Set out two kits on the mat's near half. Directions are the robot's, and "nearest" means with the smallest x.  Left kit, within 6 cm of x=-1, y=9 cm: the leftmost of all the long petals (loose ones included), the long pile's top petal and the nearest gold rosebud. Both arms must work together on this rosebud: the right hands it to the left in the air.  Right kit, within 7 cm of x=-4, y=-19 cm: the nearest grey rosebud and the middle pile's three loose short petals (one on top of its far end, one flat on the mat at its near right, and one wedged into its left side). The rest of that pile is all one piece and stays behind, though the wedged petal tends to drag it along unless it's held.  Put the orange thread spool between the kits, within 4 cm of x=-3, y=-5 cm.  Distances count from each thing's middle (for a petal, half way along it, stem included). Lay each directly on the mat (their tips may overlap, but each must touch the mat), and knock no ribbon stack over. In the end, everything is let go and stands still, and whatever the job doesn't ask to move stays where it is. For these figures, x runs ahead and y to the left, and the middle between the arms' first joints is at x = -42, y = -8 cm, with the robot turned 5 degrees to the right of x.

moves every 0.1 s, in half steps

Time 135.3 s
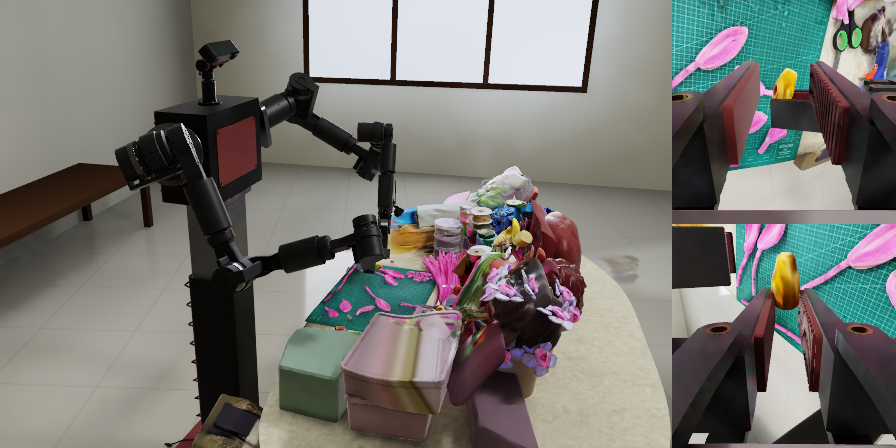C520 R525689677509564576490577436014e443661607 L534682679494586449489449415031e537633799

L489554474e483522489
L485562471e481526488
L489536487e489514493
L497508497
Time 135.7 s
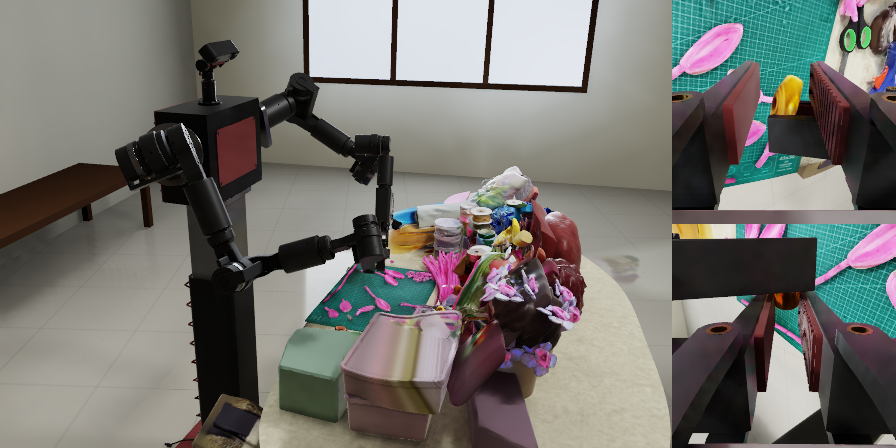C520 R525689677509564576490577437014e443661607 L531690674494586449488449415031e535636797

hold
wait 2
L500500500500500500495
L500500500500500500495
L500500500500500500494
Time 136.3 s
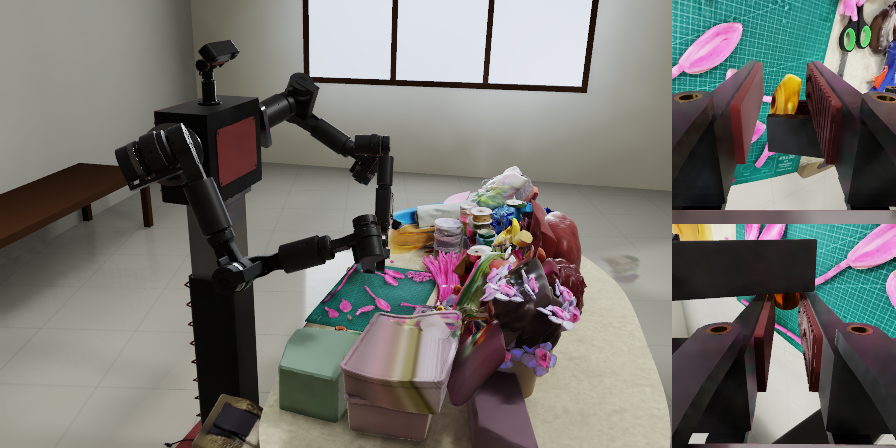C520 R525689677509564576490577437014e443661607 L531690674494586449488449415026e535636797

L500500500500500500494
L500500500500500500495
L500500500500500500494
L500502500500500500494
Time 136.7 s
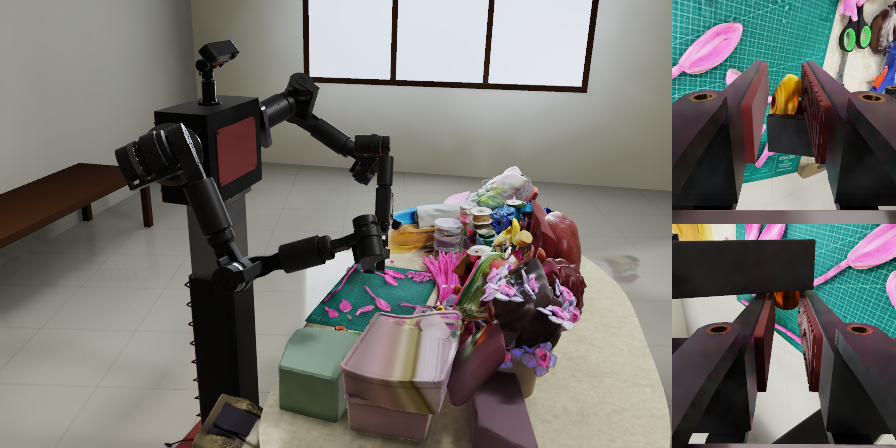C520 R525689677509564576490577437014e443661607 L531690674494586449488449415019e535636797

L500500500500500500495
L500500500500500500494
L500500500500500500495
L500500500500500500495
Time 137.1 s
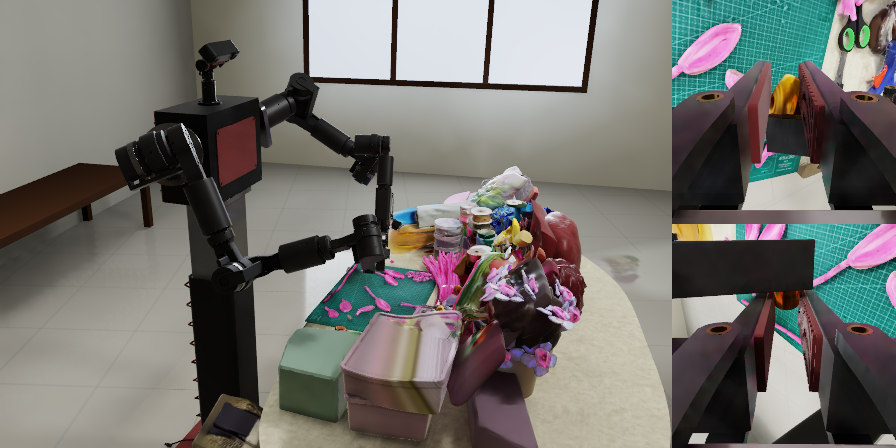C520 R525689677509564576490577437014e443661607 L531690674494586449488449415017e535636797

L500500500500500500507
hold
hold
hold
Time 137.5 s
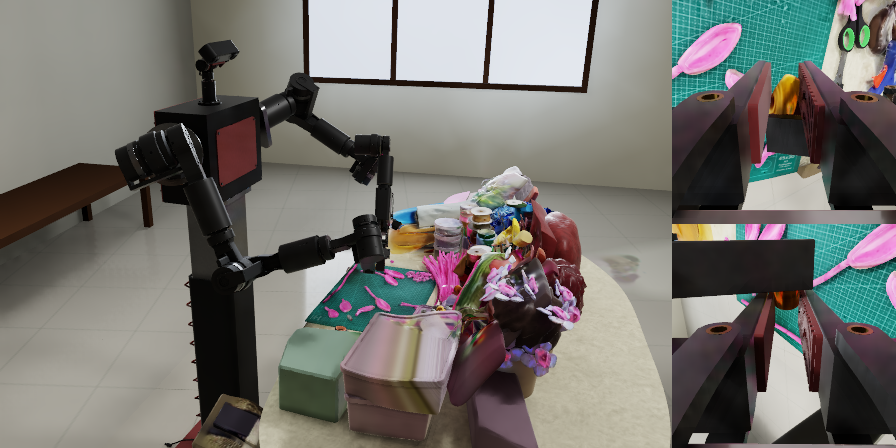C520 R525689677509564576490577437014e443661607 L531690674494586449488449415017e535636797

R499500498500500500514
R500500500500500500514
R500500500500500500510
L500500500500500500507
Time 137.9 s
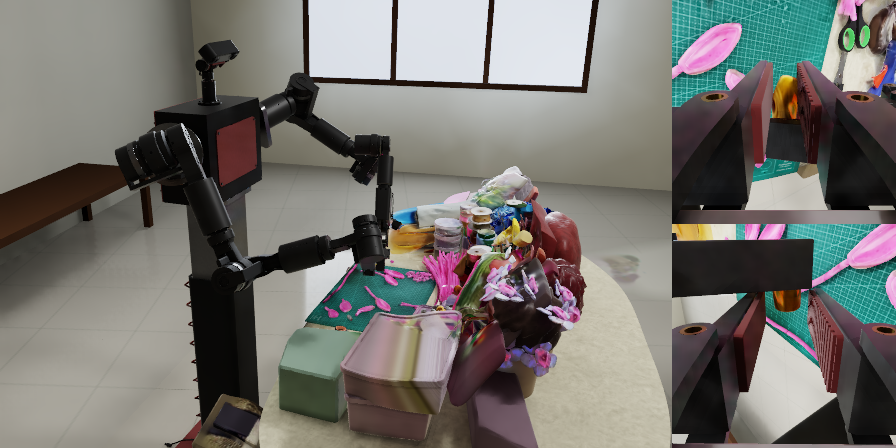C520 R525689676509564576490577437026e443661607 L531690674494586449488449415015e535636797

hold
hold
hold
R495498498
R490494495
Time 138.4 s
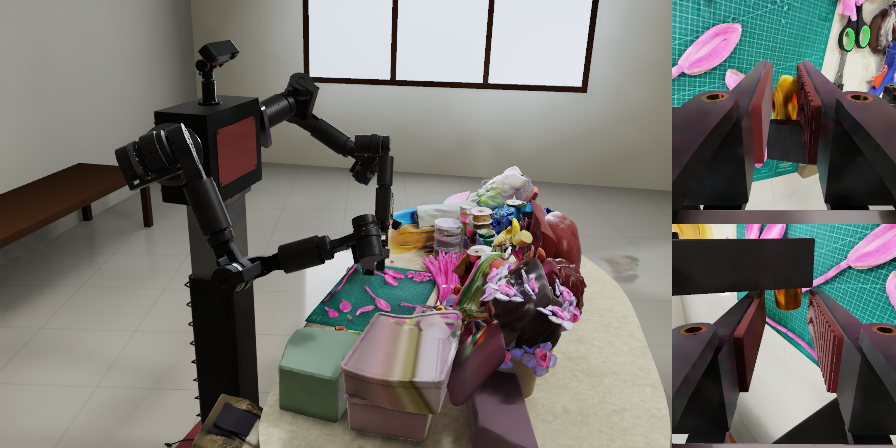C520 R524689676509564576491577437026e443662607 L531690674494586449488449415015e535636797

R489494493
R494496496
R493492492
R488486485
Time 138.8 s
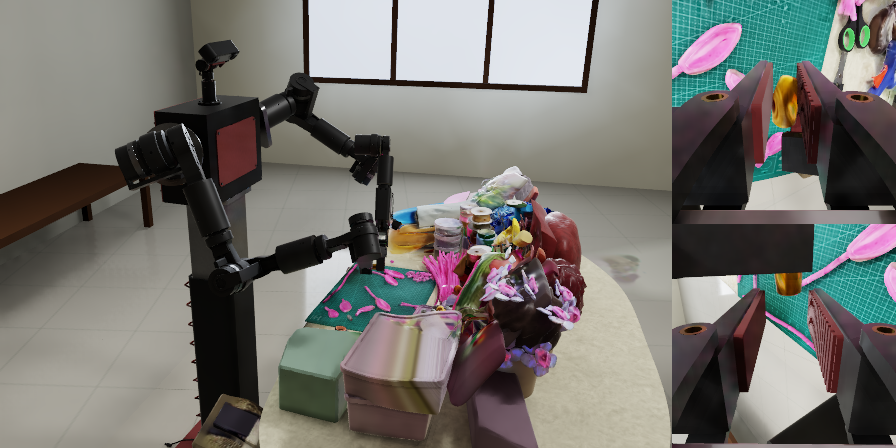C520 R522687675509564576491577437026e442662606 L531690674494586449488449415015e535636797

R490488484
R492488484500500500506
R494486483500500500506
R498492490
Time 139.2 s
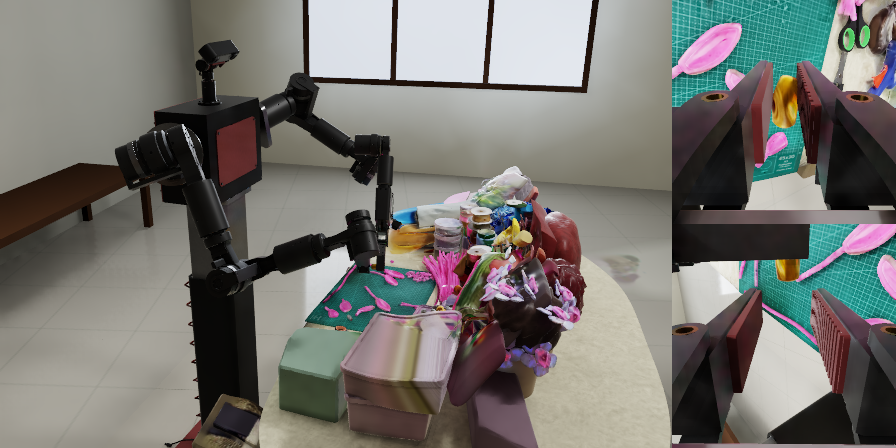C520 R521684672509564576491577437030e441662604 L531690674494586449488449415015e535636797

hold
hold
hold
L498506507501502497500e499502503
L495522527508512493500e498504505
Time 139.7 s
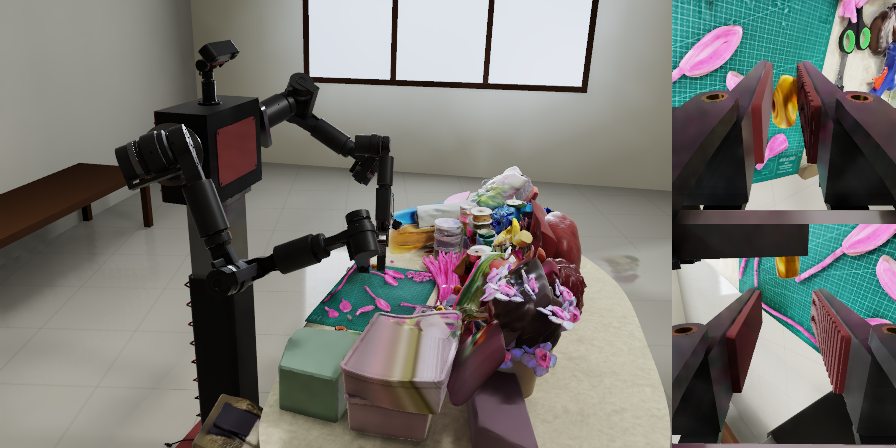C520 R521684671509564576491577437031e441662604 L532691675494586450486450415015e535636797

L490540555517524488500e498506505
L487552577524532483500e494510506
L485560595527540482500e493512509
L484560608531546480500e493514511
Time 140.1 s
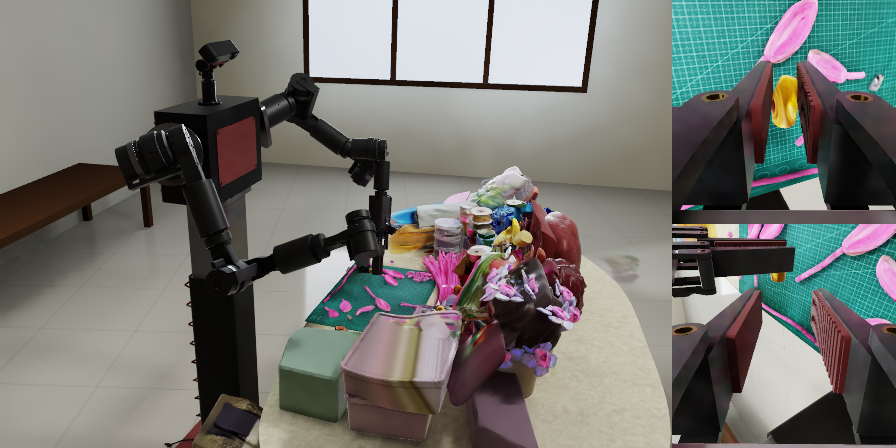C520 R521684671509564576491577437031e441662604 L530702692496595468457469415015e534638798

L487556616534548481500e493514509
L490546614533548486500e493512509
L492536607530544489500e493512511
L493528592525538493500e493510511
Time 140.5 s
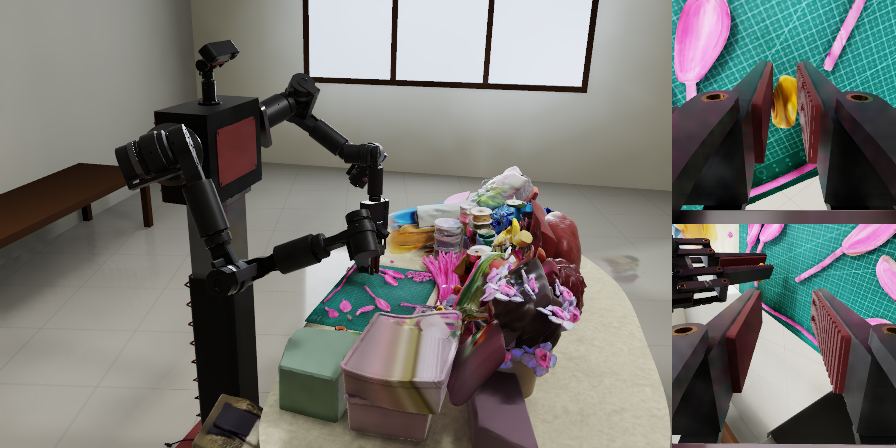C520 R521684671509564576491577437031e441662604 L528711716499600492427494432015e532640800

L496518572519528495500e495508508
L499510543511516496500e498504505
L499504515504506499500e498502501
hold
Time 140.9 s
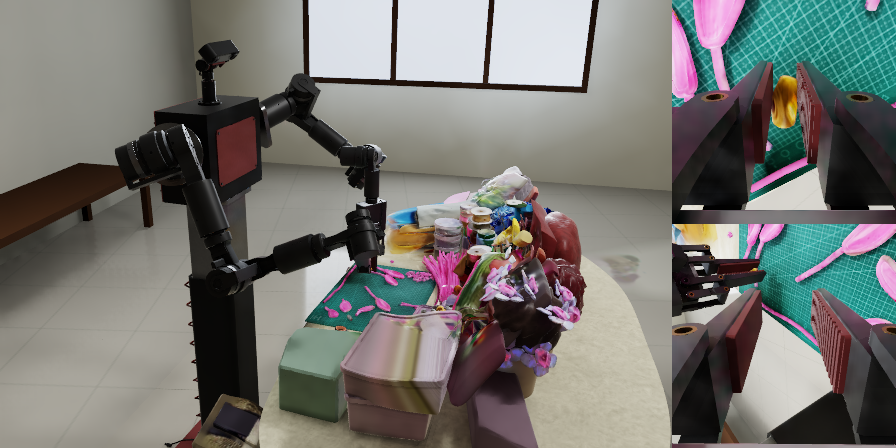C520 R521684671509564576491577437031e441662604 L527713723501600499420500440015e532642801

hold
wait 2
L498512501
L497524499
L498518501
